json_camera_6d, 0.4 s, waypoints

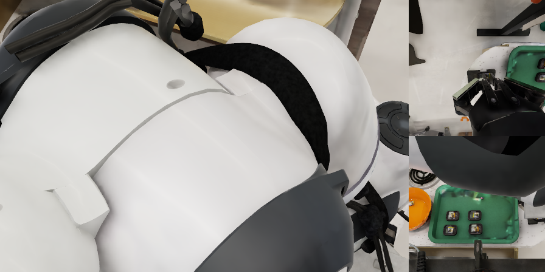R 195 155 957, -1 48 88, -95 -29 14, 17. Camera 954, 0 -48 -88
{"arm": {"position": [0.195, 0.155, 0.957], "rotation": [-0.320, 0.828, -0.460, -0.947, -0.288, 0.142], "gripper": 0.017}}

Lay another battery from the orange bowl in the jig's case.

{"arm": {"position": [0.207, 0.148, 0.969], "rotation": [-0.303, 0.835, -0.459, -0.953, -0.269, 0.140], "gripper": 0.007}}
